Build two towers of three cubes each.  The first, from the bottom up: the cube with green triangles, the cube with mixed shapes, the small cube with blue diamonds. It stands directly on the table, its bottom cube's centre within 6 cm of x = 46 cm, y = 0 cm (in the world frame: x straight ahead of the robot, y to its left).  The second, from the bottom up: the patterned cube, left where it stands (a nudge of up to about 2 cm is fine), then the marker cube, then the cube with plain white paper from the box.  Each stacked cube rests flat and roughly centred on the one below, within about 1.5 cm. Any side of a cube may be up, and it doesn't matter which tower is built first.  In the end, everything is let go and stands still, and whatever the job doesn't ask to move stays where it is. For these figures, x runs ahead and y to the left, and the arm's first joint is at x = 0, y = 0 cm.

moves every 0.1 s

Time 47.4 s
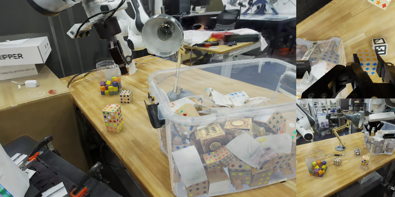C529 R473553397525597494494508599029e402430316

R481517514503514497490
R480520515503515497490
R479522517503516497490
R475526519503518496490
R481520517503514497490
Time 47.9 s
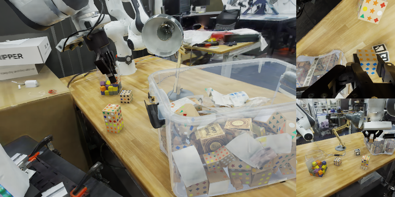C529 R463562400527596492509505599029e402430320

R480522518503515497490
R479524519503516497490
R475528520504518497490
R480537519503515497490
R488541516503512498490
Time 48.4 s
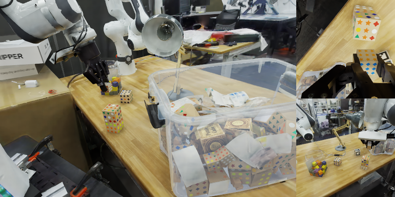C529 R453572404530595491524502597029e405431327

R496541513502510499490
R501537511502508500490
R506531512501506500490
R510524513501505500490
R511517513502505500490
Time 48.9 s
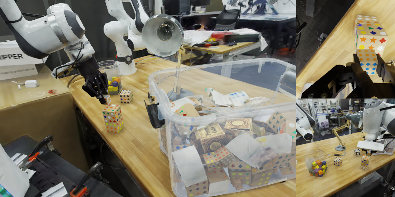C529 R451584403530595490528502596029e412434337

R511514513502504500490
R511512513502504499490
R511511512501504499490
R510511512501504499490
R510510512501504499490
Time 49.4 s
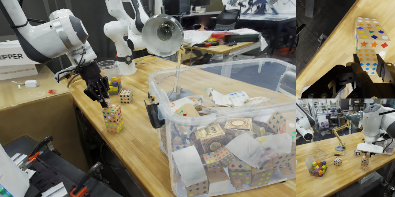C529 R451588403529595490528502596029e414435340

R510510512502504499490
R510508512502505499490
R510508512502505499490
R510506512502504499490
R510504512501504499490
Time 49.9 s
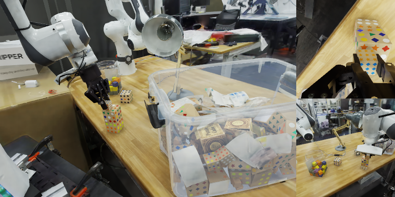C529 R451590404529595490528502596029e416436342

R510503512501504499490
R510502512501504499490
R510502511501504499490
R510501511501504499490
R508502509501503499490
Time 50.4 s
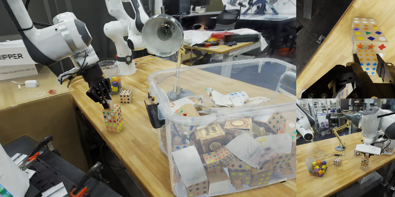C529 R452590405529595490530501595029e417437343

R505502506
R502502503
hold
hold
R500498498
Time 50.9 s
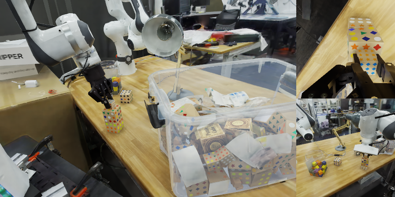C529 R453591407529595490531500595029e418438345

R500498498
R501498498
R501498498
R501498498
R500498498
R500498498
R500498498
R500497499500500499530
R500497499500500499530
R499498499500500500530
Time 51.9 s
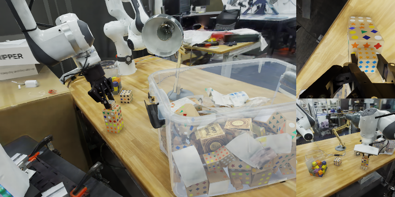C529 R454591407530595490531500595041e418437344

R499499499500500500523
R499482498500501500514
R499465498500501500505
R502455501499502500500
R504452504499502500500
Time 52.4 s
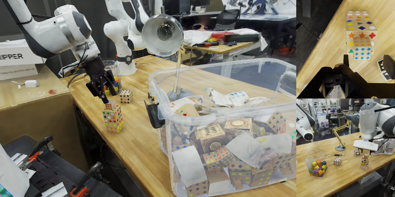C529 R455582407531594489534500594060e414435340

R514470510497508498509
R523490516495515497509
R530508524493520497514
R533522531493523498507
R526527530494519500505
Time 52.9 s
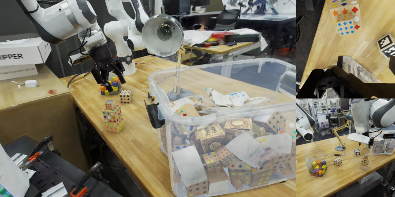C529 R465575411535591478551501586076e415436341

R527531532494519500510
R529532532494521499510
R524527528495518499510
R526527531495519499500
R528528532494520498500
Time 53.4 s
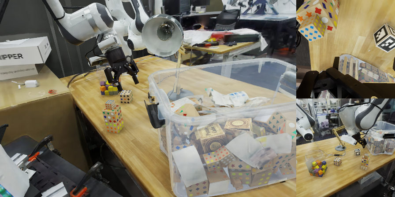C529 R475580419534587465569502572086e424445356

R524525529495517499500
R526527531495519499500
R529529532495521499500
R524527529495518499500
R527529531495519499500
